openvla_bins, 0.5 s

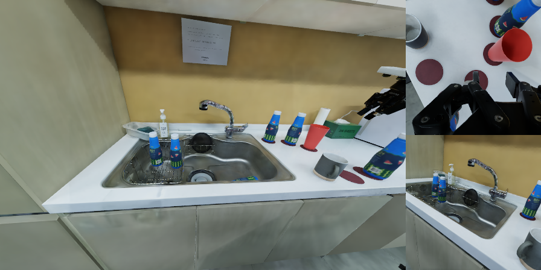R 764 -95 534, -33 69 65, 36 -54 76, 44. Camera 379, 5 -90 -43

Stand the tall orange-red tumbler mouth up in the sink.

107 121 159 116 124 95 131
